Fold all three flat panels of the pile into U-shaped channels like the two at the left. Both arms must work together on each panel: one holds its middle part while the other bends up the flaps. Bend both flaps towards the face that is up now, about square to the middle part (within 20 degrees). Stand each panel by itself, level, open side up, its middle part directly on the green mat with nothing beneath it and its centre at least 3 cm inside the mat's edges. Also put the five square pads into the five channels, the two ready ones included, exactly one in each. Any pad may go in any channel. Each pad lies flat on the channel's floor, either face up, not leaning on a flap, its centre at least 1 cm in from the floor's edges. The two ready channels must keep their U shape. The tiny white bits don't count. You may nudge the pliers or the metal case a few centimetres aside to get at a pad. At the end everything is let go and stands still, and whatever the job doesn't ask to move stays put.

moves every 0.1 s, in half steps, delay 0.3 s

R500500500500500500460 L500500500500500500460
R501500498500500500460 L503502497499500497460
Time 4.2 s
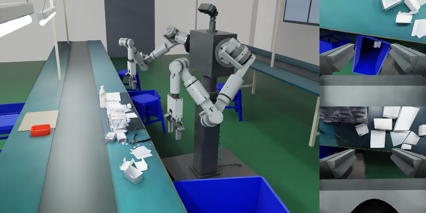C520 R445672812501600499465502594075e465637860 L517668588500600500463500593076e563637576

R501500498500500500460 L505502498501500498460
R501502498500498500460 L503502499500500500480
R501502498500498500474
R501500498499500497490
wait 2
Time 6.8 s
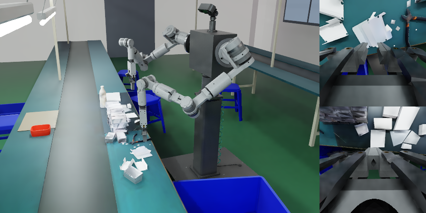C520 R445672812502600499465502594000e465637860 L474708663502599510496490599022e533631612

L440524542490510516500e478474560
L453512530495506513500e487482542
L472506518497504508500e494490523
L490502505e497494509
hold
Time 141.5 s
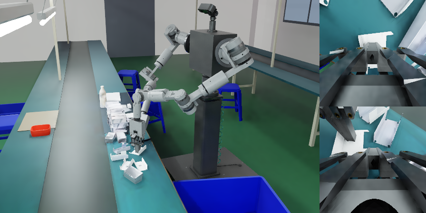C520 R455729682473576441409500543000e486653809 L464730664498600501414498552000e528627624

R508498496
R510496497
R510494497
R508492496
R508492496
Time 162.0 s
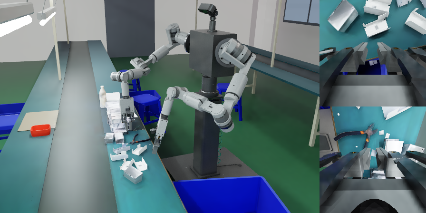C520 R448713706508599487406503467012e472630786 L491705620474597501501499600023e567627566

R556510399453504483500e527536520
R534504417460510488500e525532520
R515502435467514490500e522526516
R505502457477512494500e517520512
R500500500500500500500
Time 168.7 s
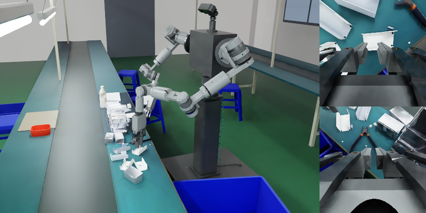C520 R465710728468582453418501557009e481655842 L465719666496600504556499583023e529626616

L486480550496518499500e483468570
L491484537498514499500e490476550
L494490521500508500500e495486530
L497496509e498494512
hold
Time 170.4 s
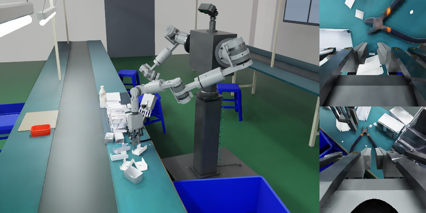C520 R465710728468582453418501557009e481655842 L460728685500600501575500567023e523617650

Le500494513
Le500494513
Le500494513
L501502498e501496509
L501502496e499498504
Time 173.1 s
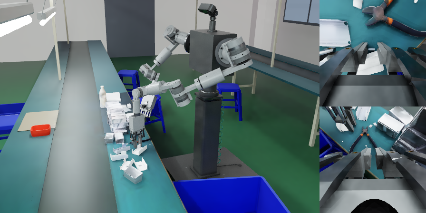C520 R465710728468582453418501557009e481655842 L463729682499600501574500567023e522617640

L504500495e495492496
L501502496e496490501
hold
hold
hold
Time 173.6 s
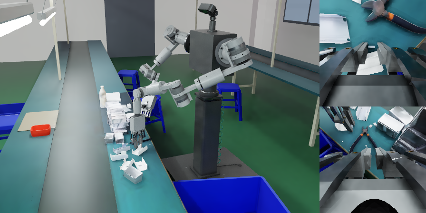C520 R465710728468582453418501557009e481655842 L464730681500600501575500567023e521617638

hold
L500500500500500500495
L500500500500500500495
L500500500500500500493
L500500500500500500493
L500500500500500500493
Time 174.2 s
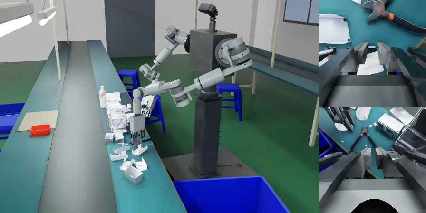C520 R465710728468582453418501557009e481655842 L464730681500600501575500567020e521616638

L500500500500500500494
hold
hold
hold
hold
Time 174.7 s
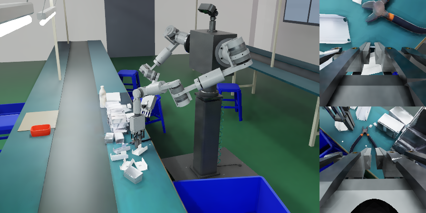C520 R465710728468582453418501557009e481655842 L464730681500600501575500567009e521616638

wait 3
L500486500
L500472500
L498456499
L498442499
L499464497
L499492497
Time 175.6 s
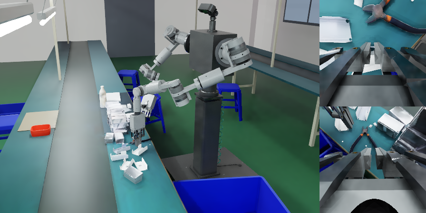C520 R465710728468582453418501557009e481655842 L464726681500600501575500567008e520615636

hold
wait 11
L496500501503502499500e501502503
L487500502509504499500e503508491
L477502500518506502500e508516471
L464502493526508505500e514524454
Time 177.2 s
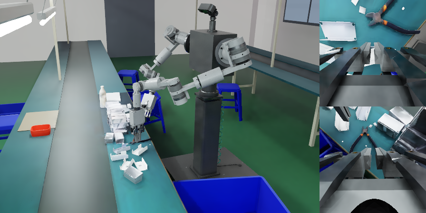C520 R465710728468582453418501557009e481655842 L463719681500600501575499566008e519612631

L451502476529506508500e519530447
L443502462529506513500e524532441
L439502444527504518500e529534438
L437502428524502522500e533536438
L440504412520500522500e533532444
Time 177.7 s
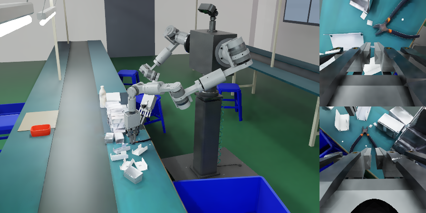C520 R465710728468582453418501557009e481655842 L454719679495597522580490559008e522617623

L450506409516498521500e533526450
L461506414510498519500e530522458
L475504429505498515500e524518468
L486504457502498507500e515510482
L495504483e504502495
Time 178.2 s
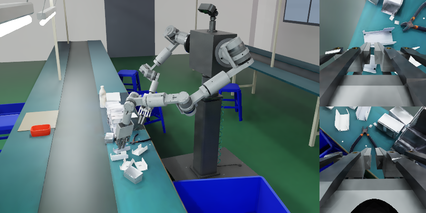C520 R465710728468582453418501557009e481655842 L438720658477588540584497555008e530625608

hold
hold
hold
hold
L498514499e499502508
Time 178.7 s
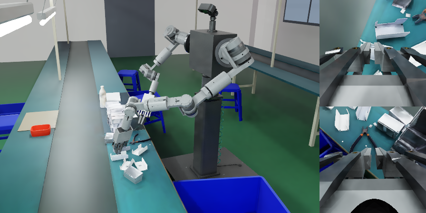C520 R465710728468582453418501557009e481655842 L435721649472587541583500556008e532627605

L496544501e491504531
L497548501e489504536
L501522503e496504516
L499502504
hold
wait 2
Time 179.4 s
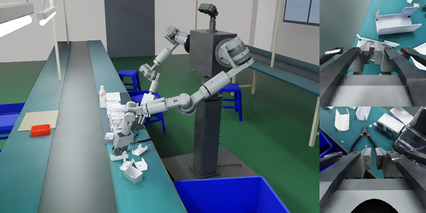C520 R465710728468582453418501557009e481655842 L435728649472587541583500556008e531628610

L500500500500500500513
L499500502502500501513
L500500500500500500509
hold
hold
hold
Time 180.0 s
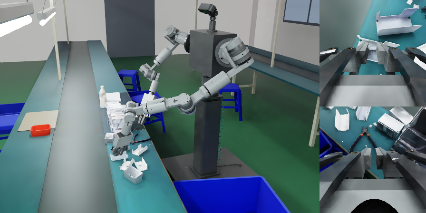C520 R465710728468582453418501557009e481655842 L434728649472587542583500556019e531628610

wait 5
L500470500
L500440500
L499452496
L501470496
L501486498
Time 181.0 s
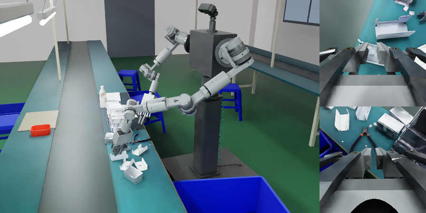C520 R465710728468582453418501557009e481655842 L434723650472586542583499556019e531628608

hold
hold
hold
L502500501e503502497
L503500503500498500500e503502499
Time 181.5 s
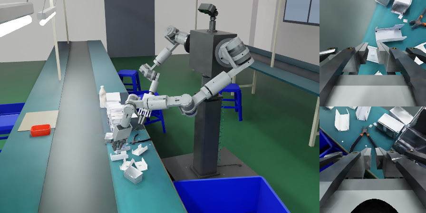C520 R465710728468582453418501557009e481655842 L434717650472586542583500556019e532627603

L504502508499496497500e501502503
L506502513500496494500e495498509
L507500515498494493500e494498511
L508500520496490492500e494498511
L511502523497490490500e493498512
L513502524497490490500e492498516
L512500526495488490500e491496518
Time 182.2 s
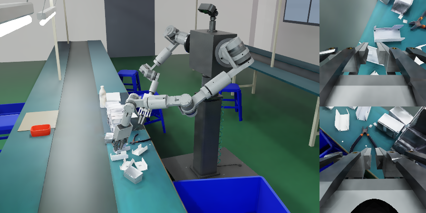C520 R465710728468582453418501557009e481655842 L436718652474588539579496561019e532627605

L514502526493486489500e490496522
L513500528493484489500e490496522
L513498530493482489500e489494524
L511498529493480491500e489494524
L511496529490480492500e490494526
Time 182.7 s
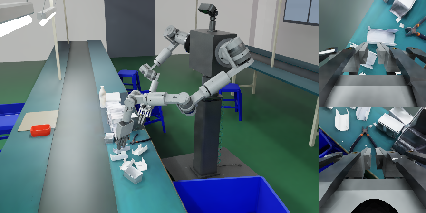C520 R465710728468582453418501557009e481655842 L439718659479592532570491571019e530626610

L511494527490478492500e490494528
L511492529491476495500e490494526
L509492527489476496500e490494526
L508490526488476498500e491492531
L505486527489474500500e492494529
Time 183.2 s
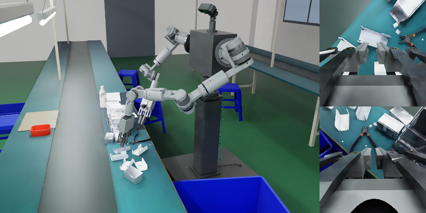C520 R465710728468582453418501557009e481655842 L443718666482596521551491585019e527624617

L505486527490474503500e492494529
L503484527490474505500e492492529
L502482524492474505500e493492531
L499480525493474508500e494492530
L499478525492474510500e493490531
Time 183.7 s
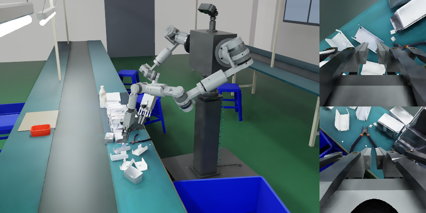C520 R465710728468582453418501557009e481655842 L445715673479598506526500596019e524622624

L499476527493474512500e493490531
L497476526495474513500e495492530
L497476525495476513500e495492530
L496474524497478514500e496492528
L496474524499478515500e497492525
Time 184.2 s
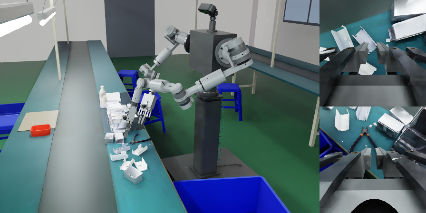C520 R465710728468582453418501557009e481655842 L444709680471595493499507600019e523620632

L496474522499480515500e497492525
L497474525499482515500e498492523
L496476522501484515500e499494521
L497478520501486515500e498496516
L498480518502486513500e498494516
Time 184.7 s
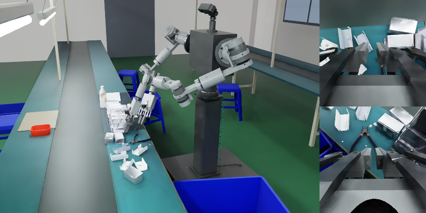C520 R465710728468582453418501557009e481655842 L443702686461591483475507597019e522618639

L498482516502488511500e499496515
L499484515503492510500e500498511
L500488513502494507500e499498508
L499492508501494504500e499498508
L500494506e501498504
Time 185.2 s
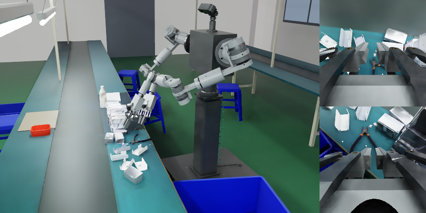C520 R465710728468582453418501557009e481655842 L443697690452585479462502592019e522617644

Le499500497
hold
hold
hold
hold
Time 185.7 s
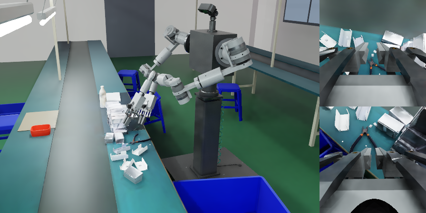C520 R465710728468582453418501557009e481655842 L443695692451584478459500591019e522617646

L499536502e507512505
L501608503e525532526
L502648501e537546539
L503614499e532536535
L504546501e515516512
L503508503
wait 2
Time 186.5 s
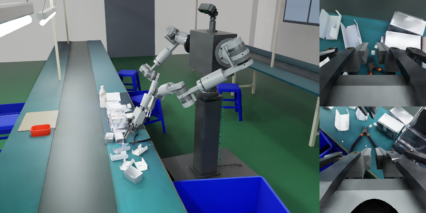C520 R465710728468582453418501557009e481655842 L443720692451584478459500591019e528623653

hold
L501514496e504508495
L504542489e513518498
L507548488502500501500e514520497
L506524494e506512494
L503506499
hold
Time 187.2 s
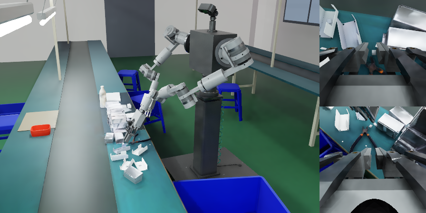C520 R465710728468582453418501557009e481655842 L443725691450584478459500591019e529625654

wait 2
L500502500
L500504500
L500504500
L500504500
L500504500
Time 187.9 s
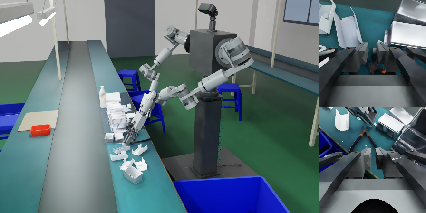C520 R465710728468582453418501557009e481655842 L444727690450584478459499591019e530627654

hold
L499502502e490488503
L499502504e492486505
L497500503
L498500506
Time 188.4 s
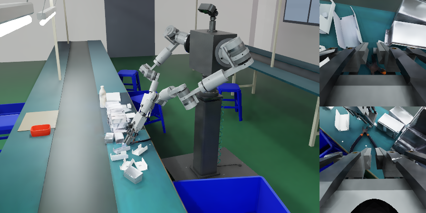C520 R465710728468582453418501557009e481655842 L444728690450584478459499591019e531627654

L500500506
L498500506
L499502504
L499502504
Le492486505
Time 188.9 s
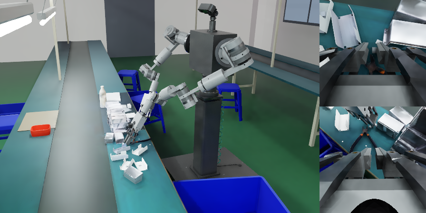C520 R465710728468582453418501557009e481655842 L443728691450584478459499591019e530625656

Le491486501
hold
hold
hold
hold
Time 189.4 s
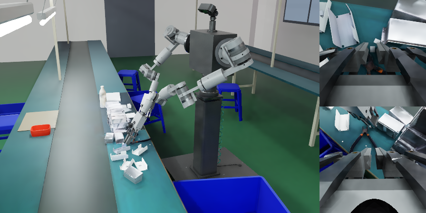C520 R465710728468582453418501557009e481655842 L443729693450584479459499591019e530624657

hold
hold
hold
L498502499500496500500
L497502497
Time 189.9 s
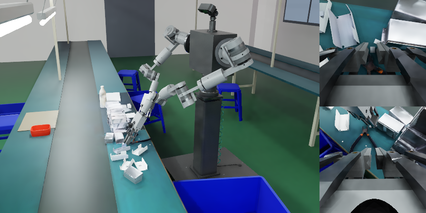C520 R465710728468582453418501557009e481655842 L443729692450584479459499591019e530624658

L500504500
L500504500
L500504500
L498506499
L500500500
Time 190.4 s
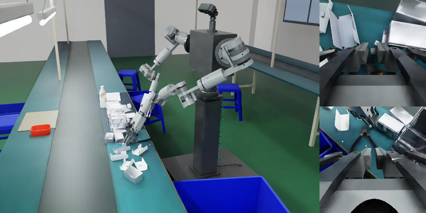C520 R465710728468582453418501557009e481655842 L442729692450584478458499591019e530624659

L500500500
L499502497
hold
hold
L500500500500500500495
